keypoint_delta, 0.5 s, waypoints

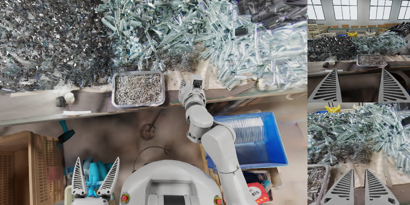R 143 752 341, 4 66 75, 100 2 -7, 32. L -200 612 -14, -1 36 93, 100 1 0, 119. Camera 796, -2 95 30, 100 2 0

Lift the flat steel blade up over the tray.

R593507542527510496533509477
